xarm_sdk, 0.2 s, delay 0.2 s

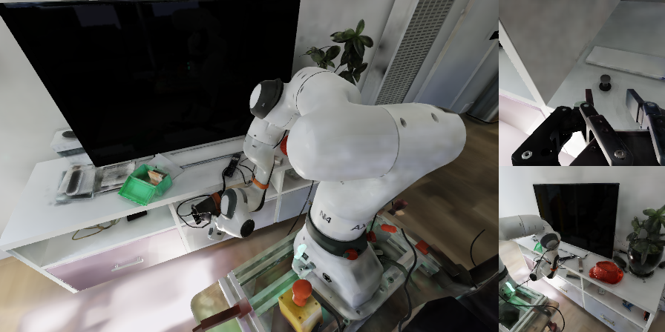R 511 183 48, 85 27 -46, 24 -96 -11, 44. Camera -129 297 898, 62 -38 -68, -52 -85 0
arm.set_servo_cartesian([510.7, 183.4, 48.1, -166.8, -61.7, 2.5])
arm.set_gripper_position(427)

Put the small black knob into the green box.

arm.set_servo_cartesian([514.8, 183.6, 46.2, -166.4, -62.0, 1.1])
arm.set_gripper_position(432)
